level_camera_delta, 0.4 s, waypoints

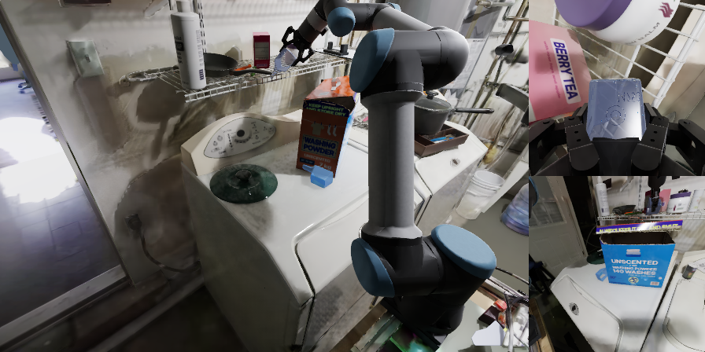R 100 197 1122, -53 78 33, 73 62 -30, 57. Camera 558, 1 57 82, 100 -2 0

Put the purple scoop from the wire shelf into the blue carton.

R507491497500500500460
